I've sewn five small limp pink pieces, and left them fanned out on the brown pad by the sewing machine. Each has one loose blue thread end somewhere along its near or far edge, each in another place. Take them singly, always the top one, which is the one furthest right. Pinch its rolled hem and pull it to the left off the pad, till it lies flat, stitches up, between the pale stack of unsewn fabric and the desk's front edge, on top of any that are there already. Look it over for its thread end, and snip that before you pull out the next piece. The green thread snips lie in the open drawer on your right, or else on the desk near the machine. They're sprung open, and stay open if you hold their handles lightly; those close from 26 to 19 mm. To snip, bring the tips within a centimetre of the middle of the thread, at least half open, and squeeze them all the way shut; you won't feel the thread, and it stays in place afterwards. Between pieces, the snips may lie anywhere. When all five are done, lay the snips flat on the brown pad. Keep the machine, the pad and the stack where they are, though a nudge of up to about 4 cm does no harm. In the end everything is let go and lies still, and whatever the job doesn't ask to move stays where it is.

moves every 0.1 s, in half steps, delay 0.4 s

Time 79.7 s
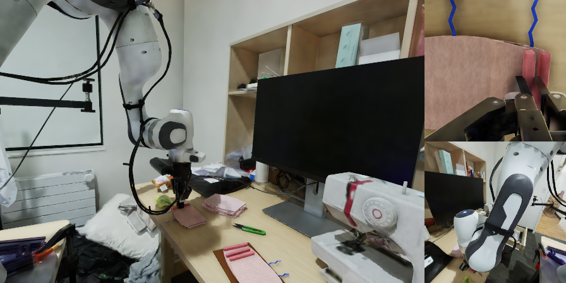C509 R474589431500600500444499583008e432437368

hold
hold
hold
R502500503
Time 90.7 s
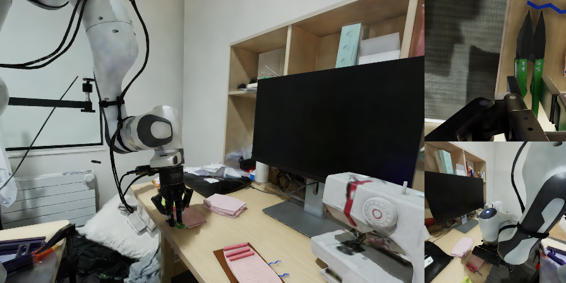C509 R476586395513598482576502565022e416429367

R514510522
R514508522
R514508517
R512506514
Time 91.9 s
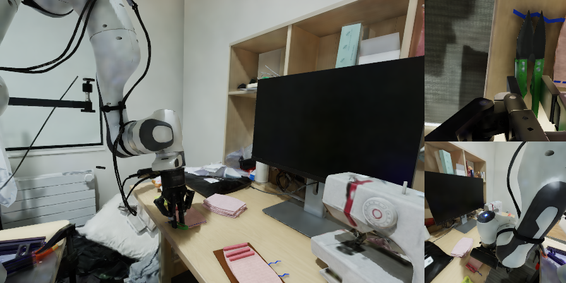C509 R478588398515597483575500566022e416431371

hold
hold
R497498499
R497498502
R497498502
R497498502
R497498499
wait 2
R504496500
R509496500
R509496500
R507496501
R504496503
R502496503
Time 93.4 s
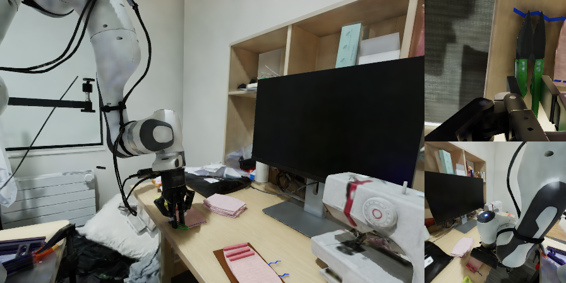C509 R478588398515597483575500566022e417431370

R502498503501498502478
R503498501501498502478
R502500499498498501481
R502500499498500501484
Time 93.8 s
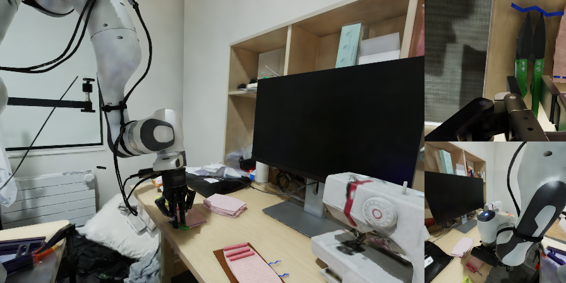C509 R479588398515597483575500566022e417431370

R500500500498500501484
R499500498498500501484
hold
hold
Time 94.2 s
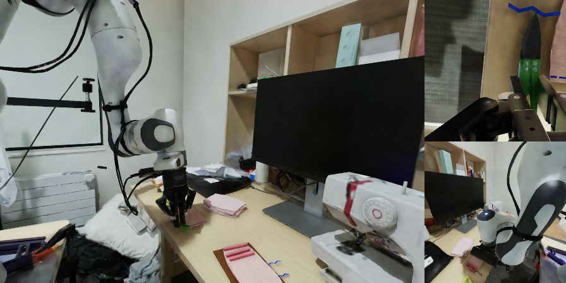C509 R479588398515597484575499566017e417431370

hold
hold
R513478490501498502490
R524456482
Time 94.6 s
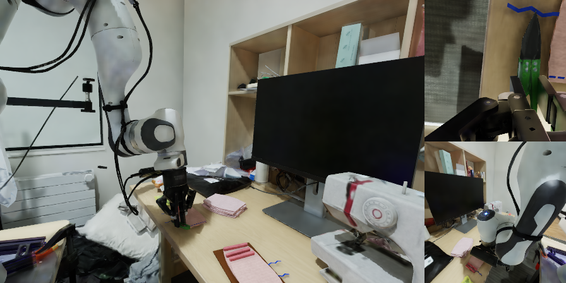C509 R479588398515597483575500566017e417431370

R553454484505490504490
R577460489507484508490
R575472495508484510490
R579490502508482510490
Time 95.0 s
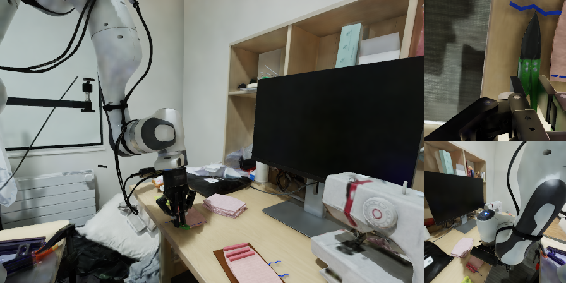C509 R480587397515597483574501567017e418431369

R581502510508480510490
R582510516508480510490
R590518518506480510490
R596526520506480510490
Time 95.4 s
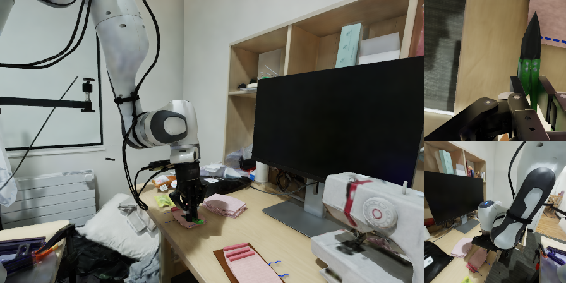C509 R491581395512598487569501573017e422429363

R596530520505480509490
R599534521505480509490
R599534521506480510490
R597534522506480510490
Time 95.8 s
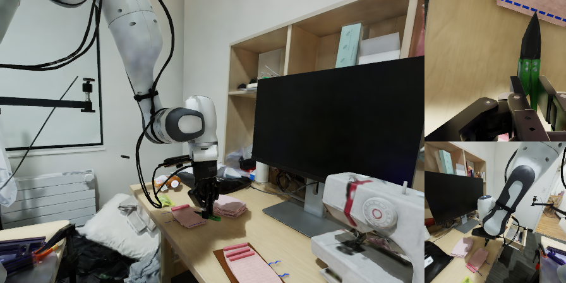C509 R502579397509599492561501579017e428430361

R594540521506482510490
R586544518505484509490
R572546519504488507490
R555546517503490505490
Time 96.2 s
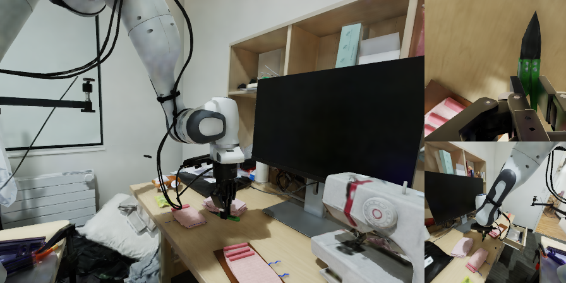C509 R515580399505600496552501585017e437435360

R543548515502494503490
R532548512
R526546510
R523544508
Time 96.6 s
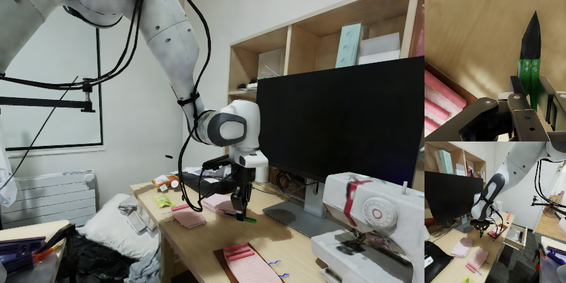C509 R528582400501600499544500590017e445442360

R520540507
R519538505
R518538504
R514536504
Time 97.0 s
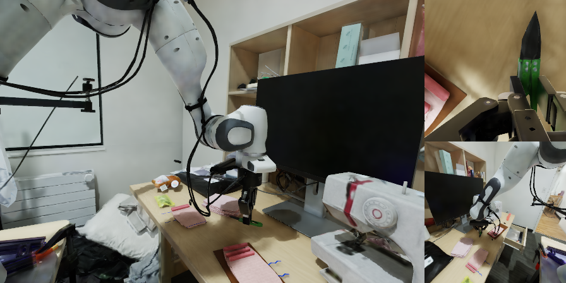C509 R532586401501600499542500591017e449446361

R509536504
R506532503
R504528503
R504524503
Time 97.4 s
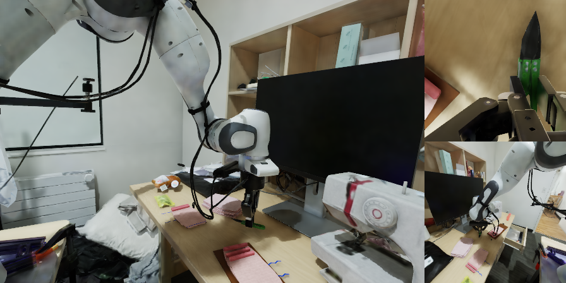C509 R534587401501600499542500591017e450448362

R504522503
R504522503
R504522503
R503520501
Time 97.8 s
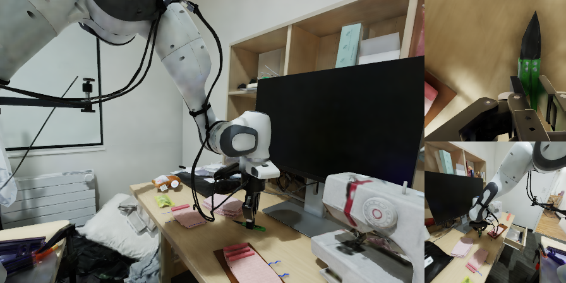C509 R534589402500600499542501591017e451450362

R505516502
R505508502
R504502503
hold
hold
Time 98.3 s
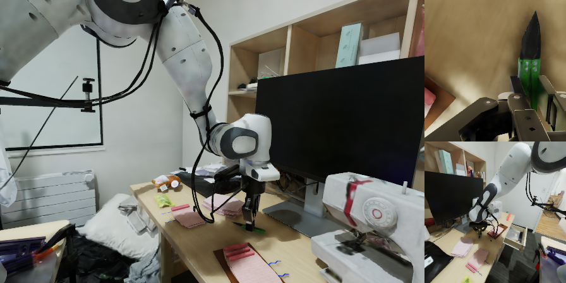C509 R534591402500600499543501590017e452451362

hold
hold
hold
R499498498502500499518
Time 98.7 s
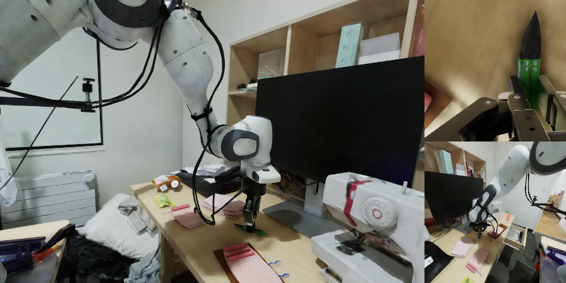C509 R535592402499600499543501590017e453452363

R499498498500502500518
R498498497500500500518
R496498497500500500509
R496498497
R496498497
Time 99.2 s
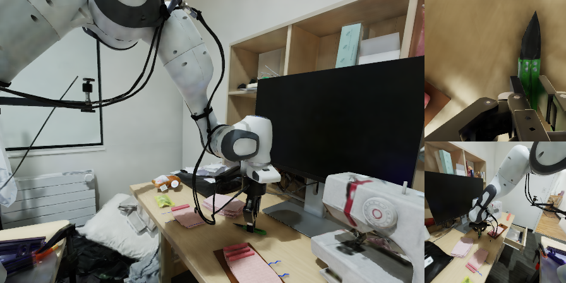C509 R535592402500600500543500590021e453452363

R496498497
R496498497
R496498497
R496498497
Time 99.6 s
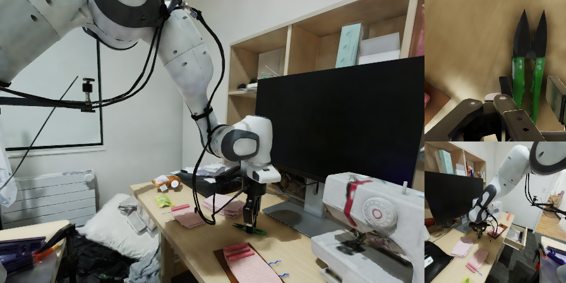C509 R535592402500600500543500590035e453452362

R496498497
R495472491500494500500
R493444483500488500500
R489438467500476500484
R481442453498466501484
R473460435497458504487
R467478425497454502500
R466490418497452502500
R468494417497450499500
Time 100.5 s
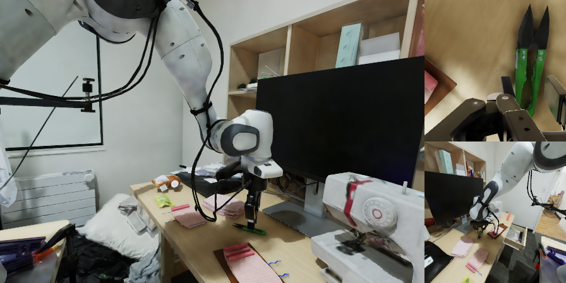C509 R535586400501600501536499593027e451448360

R469494419497450499500
R470492421497450499500
R470490423497450499500
R472490422499450498500
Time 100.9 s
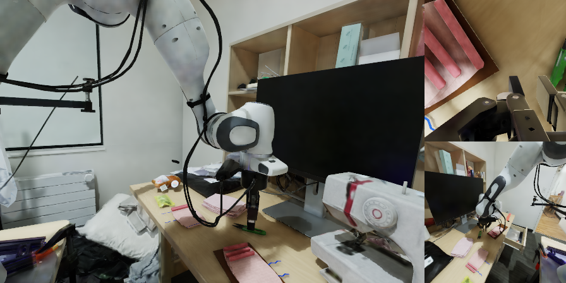C509 R531583390499600501515499599019e449442354

R481490446499464498500
R483494452499464498500
R486498458499462498500
R491500471499470498500
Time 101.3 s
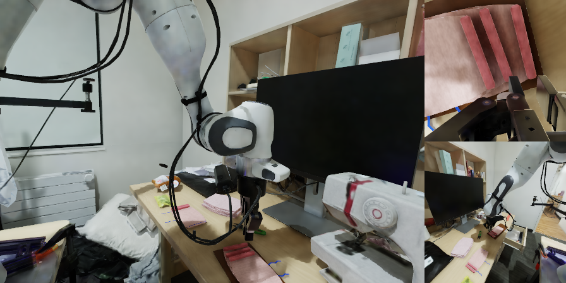C509 R527583378499600501489499599019e448438347

R495512478497478499500
R499520487496486497500
R502524492498490497500
R506528494499492498500
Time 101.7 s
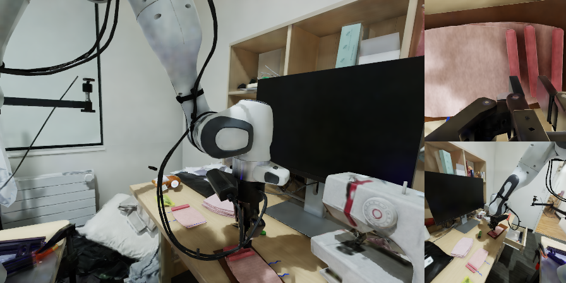C509 R524583370499600501471499596019e447435343

R508530493499492498500
R510528494497494499500
R513528495
R515528498
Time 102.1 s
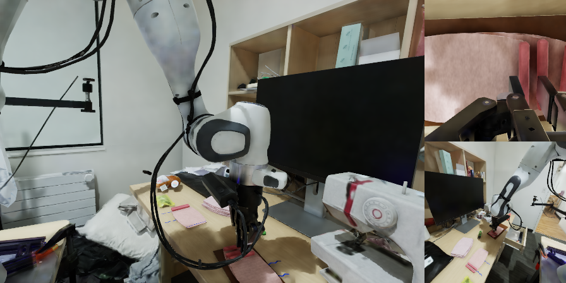C509 R522585368499600501464499593019e447435342

R515528498
R516528500
R518524499
R518520499
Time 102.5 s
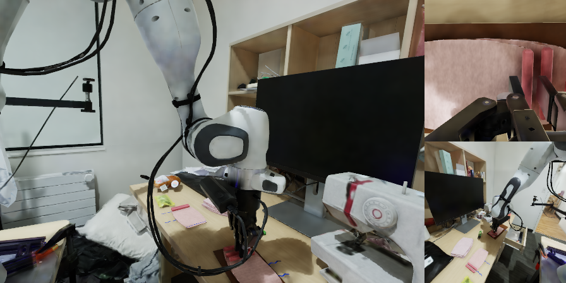C509 R522587367499600501463499593019e448436342

R519516501
R521514500
R521514500
R521514500
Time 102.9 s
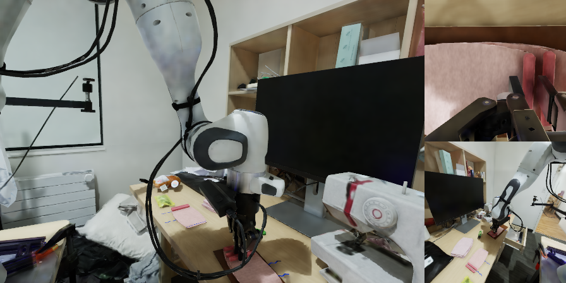C509 R521589367499600501462499593019e449437342

R518514499
R515512498
R511508499
R506504499
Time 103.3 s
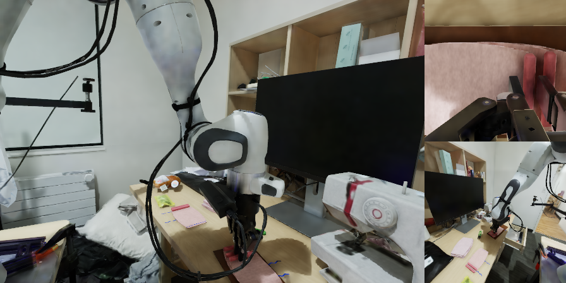C509 R522589367499600500461499592019e449438342

hold
hold
R497504499
R497502499
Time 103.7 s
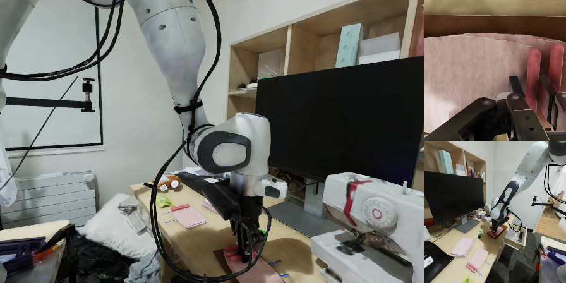C509 R524590367500600500461500592019e451439342

R497502499500500500482
R497502499500500500482
R496504500500500500484
R495504498500500500493
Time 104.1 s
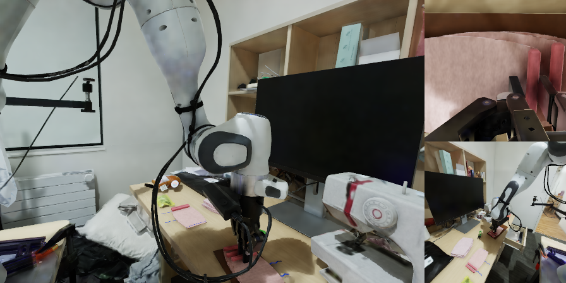C509 R524590367500600500462500592019e451439342

R495504498500500500493
R495504498500500500493
R495504498
R495504498
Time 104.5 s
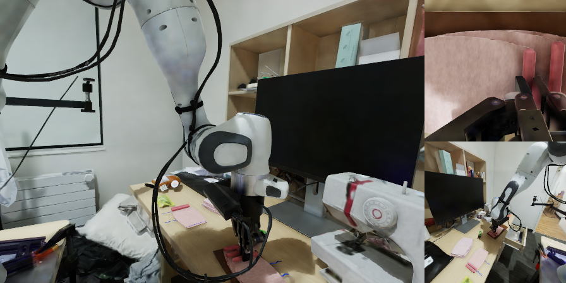C509 R524590367500600500462500592008e451439342

R495504498
R495504498
R488472507
R481440515
R463430537500498500493
R447422557501494502493
R427420570499492503493
R434434550499494503493
R431448548499492503493
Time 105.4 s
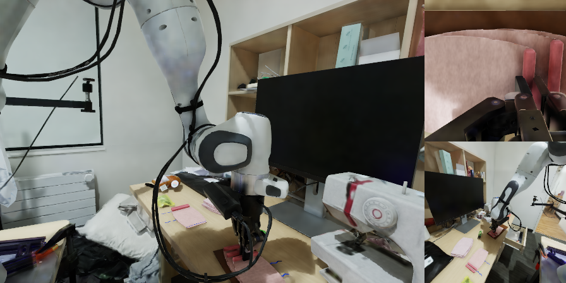C509 R525589368501600500462500592008e450438343

R426460548499492503493
R422468557498490501493
R432470547498492501493
R431470552498492501493
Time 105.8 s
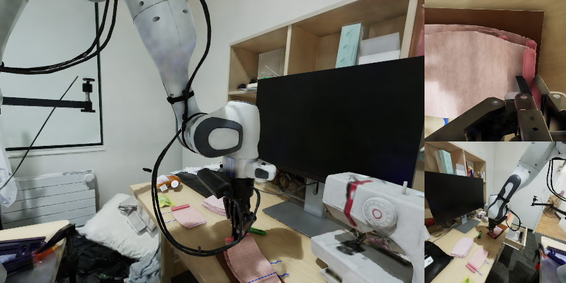C509 R519582379501600501458500591008e445434345

R433470556500492500493
R428470563500490500493
R438470549499492498493
R437472551499492498493
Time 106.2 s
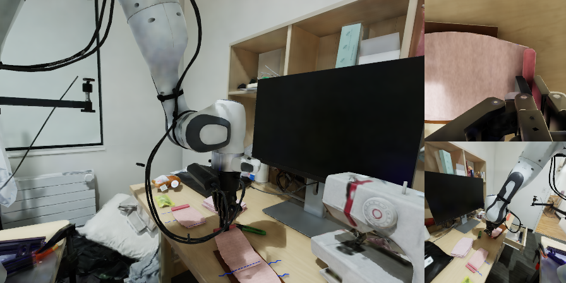C509 R511582387499600500455500589008e442433348

R435474552501492497493
R431478561501492497493
R442476548501494497493
R441480551501494497493
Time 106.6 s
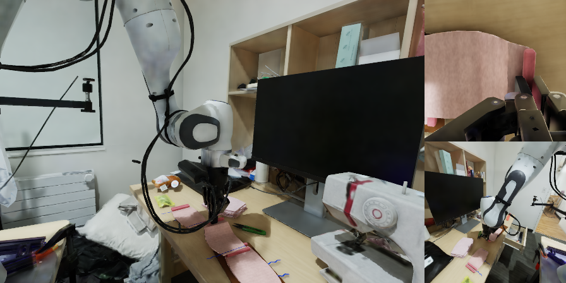C509 R503583397499600499451500587008e440433351

R441484554502494499493
R436490561502494499493
R448490550
R447498553501496497493
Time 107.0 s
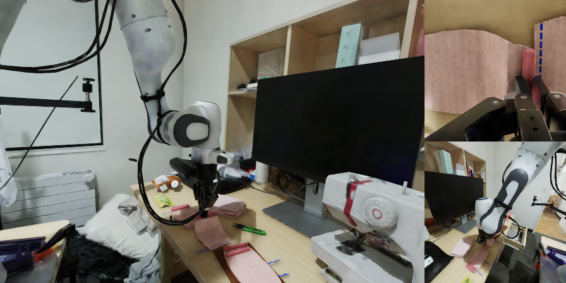C509 R495583407499600499448500585008e437432355

R450502553501496497493
R452504554502496499493
R458504551502496499493
R471498539
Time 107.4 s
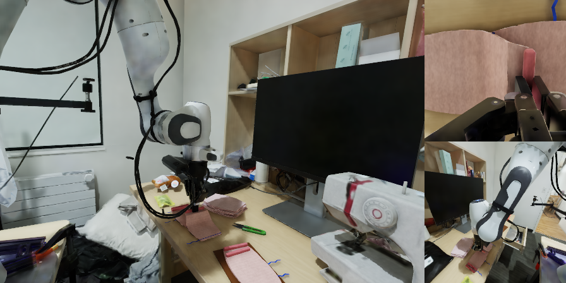C509 R488583414499600499446500584008e435433358

R480500534
R486500528
R487502526
R487500526
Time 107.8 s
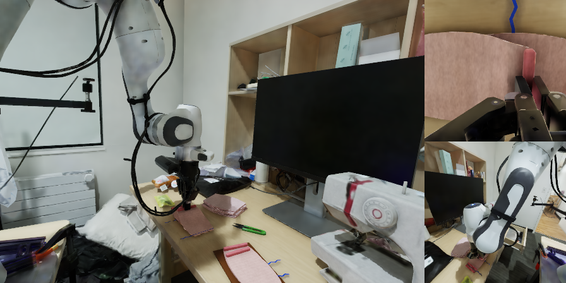C509 R480586422499600499444500583008e434434362

R488500523
R488498523
R489496522
R489496522
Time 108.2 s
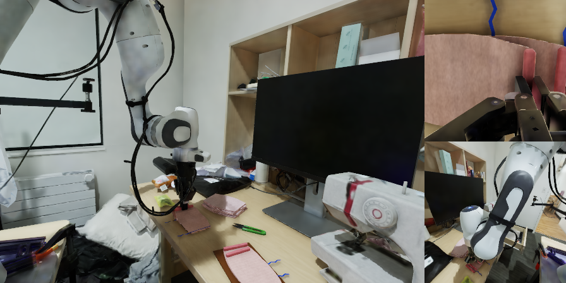C509 R478588425499600499444500583008e434435364

R494494517
R496492514
R500488509
R501488506
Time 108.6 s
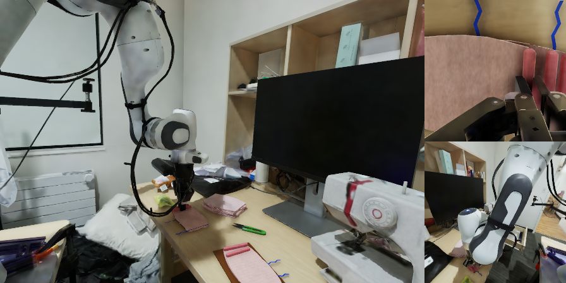C509 R476589427499600499444500583008e434437366

R501486506
R500488504
R499488503
R498490501
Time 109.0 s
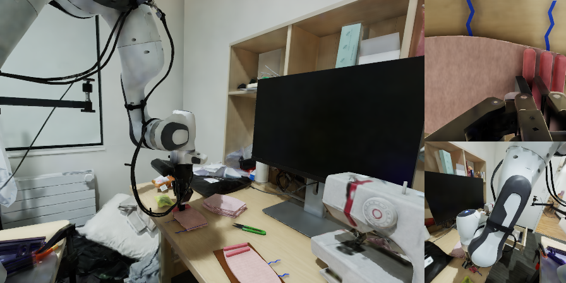C509 R475590428499600499444500583008e434437366

R499490498
R500492496
R500492496
R497494495
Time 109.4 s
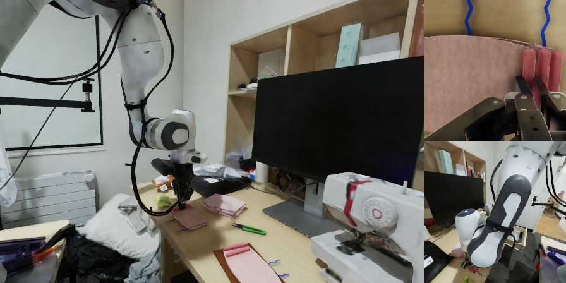C509 R476589429499600500444500583008e434437366

R496498493
R493500492
R493500492
R495500496
